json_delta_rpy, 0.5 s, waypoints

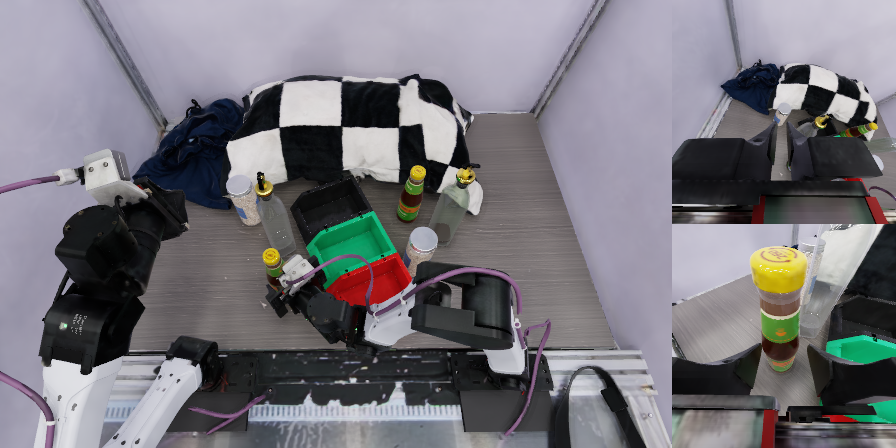R 192 149 84, 73 67 -13, 68 -73 3, 71. L 231 296 350, 98 8 -19, 12 -96 25, 17. Camera -114 15 854, 49 2 -87, -1 -100 -3

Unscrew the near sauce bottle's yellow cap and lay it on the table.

{"right": {"position": {"x": 4.5, "y": 11.0, "z": 13.9}, "rotation": {"roll": 2.4, "pitch": -1.0, "yaw": 0.1}, "grip": 0.31}, "left": {"grip": 0.18}}
